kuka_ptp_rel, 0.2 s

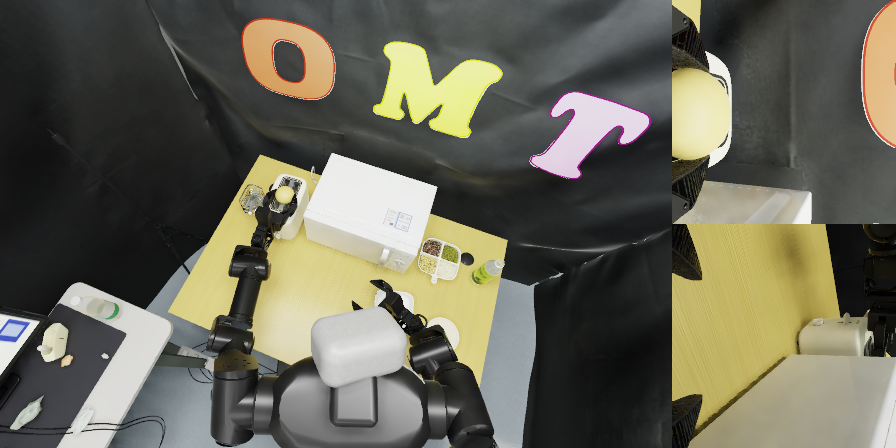R joints 29 -20 10 -132 5 30 33, 338 -61 142, 58 64 -50, 74 -67 0, 92. L joints -25 18 -14 -64 21 0 -11, 704 230 188, 95 -28 -16, -28 -96 1, 70. Camera 56 43 1343, 41 -1 -91, 2 -100 2

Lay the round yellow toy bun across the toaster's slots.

L: PTP_REL {A1 -0.43, A2 -0.27, A3 -0.25, A4 1.34, A5 -0.05, A6 -0.94, A7 -0.12}
L: GRIP(28.5)
